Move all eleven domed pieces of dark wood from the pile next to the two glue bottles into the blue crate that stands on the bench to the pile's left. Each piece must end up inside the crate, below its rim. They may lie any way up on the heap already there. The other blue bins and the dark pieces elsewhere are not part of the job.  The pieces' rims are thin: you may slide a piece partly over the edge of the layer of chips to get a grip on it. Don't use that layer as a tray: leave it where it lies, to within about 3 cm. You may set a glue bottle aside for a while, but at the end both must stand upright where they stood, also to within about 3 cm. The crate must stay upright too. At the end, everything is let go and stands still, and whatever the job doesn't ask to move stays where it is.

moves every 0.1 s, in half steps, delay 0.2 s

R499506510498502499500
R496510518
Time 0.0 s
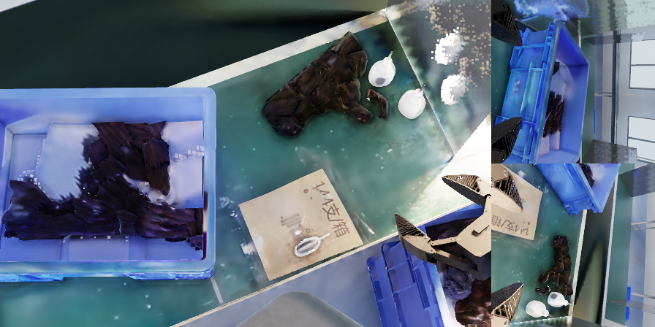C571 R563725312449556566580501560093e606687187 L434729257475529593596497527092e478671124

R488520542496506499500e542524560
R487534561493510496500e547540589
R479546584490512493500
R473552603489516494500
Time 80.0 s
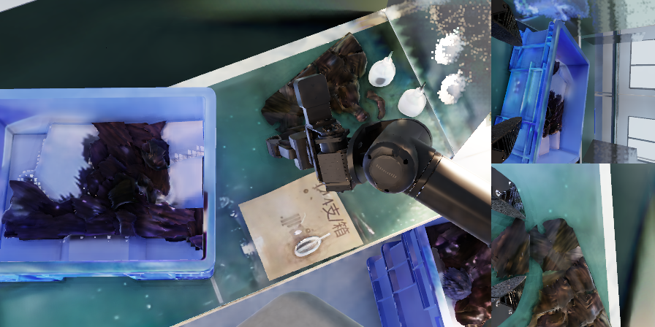C571 R523771356483583553595500530078e602699278 L434729257475529593596497527092e478671124

R439376499515490505490
R430370496515490507490e472506516
R426370495515490507490e462508519
R415380496516488509490
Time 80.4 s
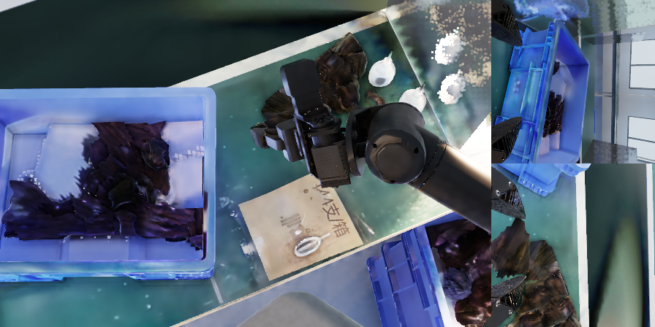C571 R511745354477578558593499537078e598697283 L434729257475529593596497527092e478671124

R404392492517488507490
R385422484509490505490
R370444479503490503490
R366470480500492500490
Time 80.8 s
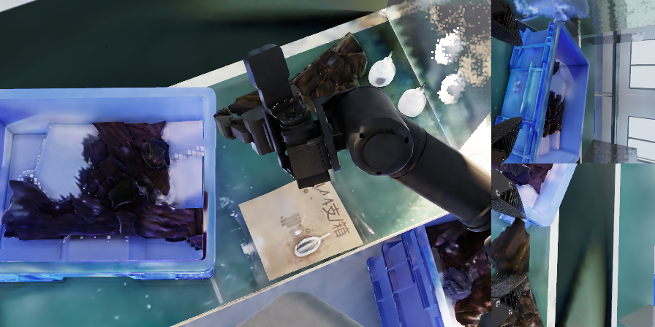C571 R490727352470572562590500544078e584698288 L434729257475529593596497527092e478671124

R362486479
R363498477500494500490
R363500477500494500490
R380534482494496498490
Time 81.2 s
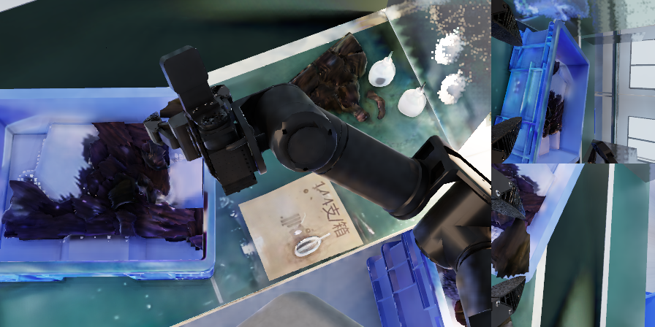C571 R463725347467573560588500548078e561697292 L434729257475529593596497527092e478671124

R395568481491496495490
R440604491488498492490
R468620494486498491490e467490498
R493610502489502490490e480490502
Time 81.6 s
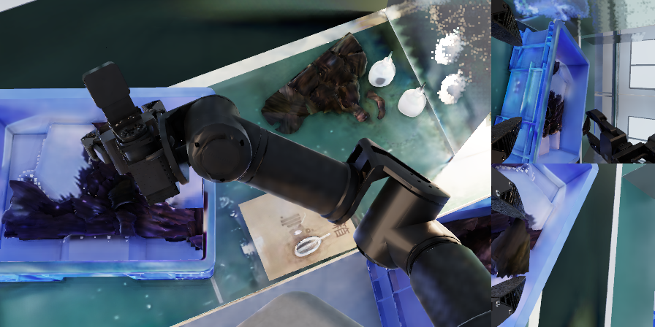C571 R444737343467577555586501551078e547696291 L434729257475529593596497527092e478671124

R496590501492502491490
R494556500495500496490
R499536502497500497490
R498512506499500497514
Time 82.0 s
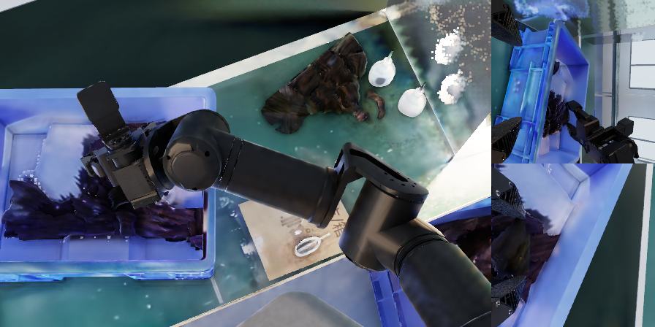C571 R443756343471582549586500550078e542694290 L434729257475529593596497527092e478671124

R497502503500500500514e498490508
R497496503502500501511
R501498504502500501506
R499498502
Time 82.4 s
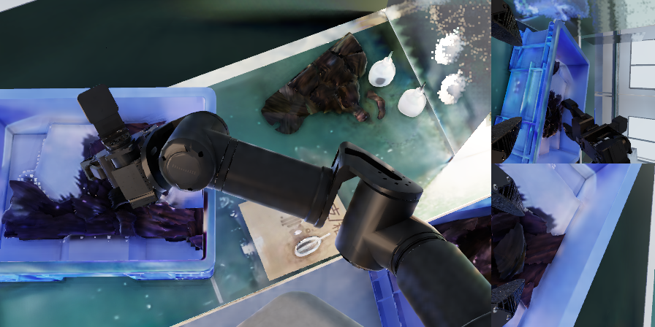C571 R443758343472583548586500550089e541694291 L434729257475529593596497527092e478671124

hold
hold
hold
hold
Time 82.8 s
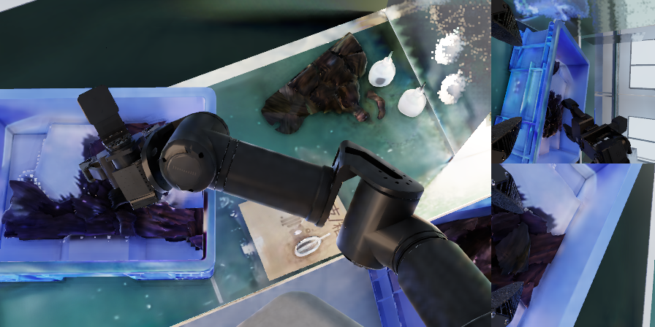C571 R443758343472583549586500550091e542694291 L434729257475529593596497527092e478671124

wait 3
R502488501
R504478501502500501500
R507450504507500504500
R509430505511500506500
R524406510514500509500
R540394513517500512500e567492526
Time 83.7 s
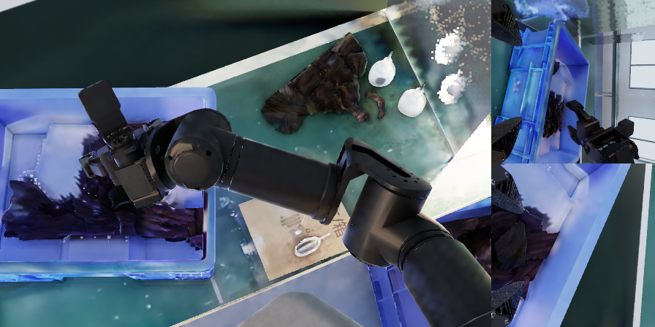C571 R445749344470580553587499550091e547693293 L434729257475529593596497527092e478671124

R579418530514508509494e585496523
R606448536508514502494
R621480541502518501489
R625492542502518501491
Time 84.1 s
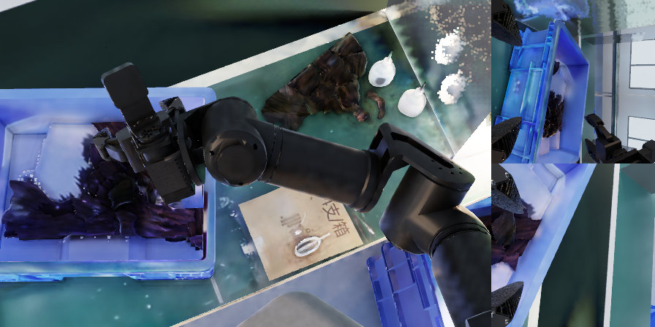C571 R459733349469573561589500546088e561693296 L434729257475529593596497527092e478671124

R629502542500516500489
R628502541500516500492
R629504544500518500489e586504473
R628510541500518500492e582504468
